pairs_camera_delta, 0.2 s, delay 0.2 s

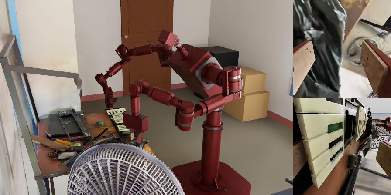R -256 70 2216, 32 66 -68, 13 -74 -66, 74. L -58 223 1606, 1 94 34, 74 22 -63, 48. Base. Head 0 63. Camera 876, 0 -94 -34

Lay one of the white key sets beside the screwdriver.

R: position x=+1 y=+1 z=-2 rotation rx=-0.1 ry=+0.1 rz=+0.0 grip=-67 | L: position x=+0 y=+0 z=+0 grip=+1 | base forward=+0 left=+0 turn_left=+0.0 | head pan=+0.0 tilt=+0.1
